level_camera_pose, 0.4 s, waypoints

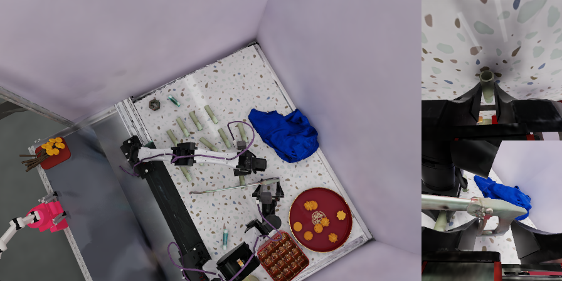R 269 1314 26, 2 4 100, 92 -39 0, 70. L 150 1415 69, 2 100 1, 99 -2 14, 25. Camera 1434, 0 99 16, 100 0 0
R567829256502504600592461500070 L538854267502600501599498514025

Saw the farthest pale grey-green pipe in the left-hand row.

R568830256502503600592461499030 L537855267501600501599499514000
